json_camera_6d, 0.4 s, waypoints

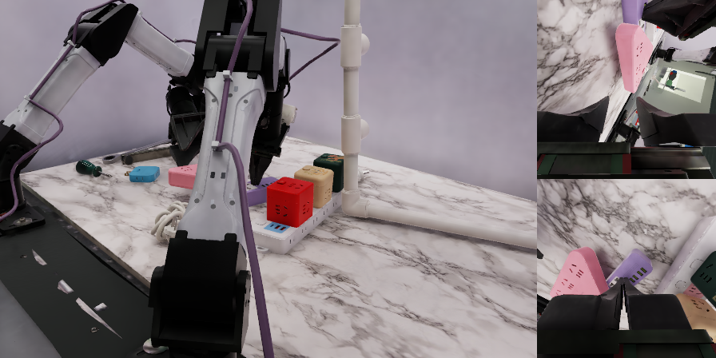R -22 -6 949, -6 72 69, 95 26 -19, 0. L -174 -49 1015, 38 74 -56, 20 -65 -73, 53. Camera 369, 0 -94 -34
{"right": {"position": [-0.022, -0.006, 0.949], "rotation": [0.312, -0.646, 0.696, 0.948, 0.258, -0.186], "gripper": 0.000}, "left": {"position": [-0.174, -0.049, 1.015], "rotation": [0.903, -0.168, 0.395, 0.198, -0.652, -0.731], "gripper": 0.053}}

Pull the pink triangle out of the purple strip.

{"right": {"position": [-0.018, 0.021, 0.938], "rotation": [0.319, -0.582, 0.748, 0.946, 0.243, -0.215], "gripper": 0.000}, "left": {"position": [-0.157, -0.044, 1.004], "rotation": [0.843, -0.190, 0.504, 0.163, -0.802, -0.574], "gripper": 0.053}}
